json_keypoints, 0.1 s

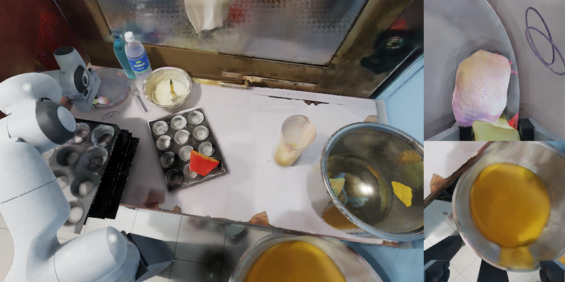R 330 -216 316, 0 -2 -100, 1 -100 2, 78. L 234 884 21, -9 -10 -99, -64 -75 14, 36. Camera 274 45 966, 26 33 -91, 79 -62 0
{"right": {"points": [330.4, -213.9, 435.9, 329.7, -167.0, 315.1, 331.1, -265.0, 316.8]}, "left": {"points": [245.0, 896.6, 139.5, 216.2, 863.1, 24.5, 252.2, 905.1, 16.8]}}

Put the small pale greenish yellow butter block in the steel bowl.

{"left": {"points": [244.1, 896.4, 144.4, 217.6, 864.4, 28.8, 251.0, 904.0, 22.0]}}
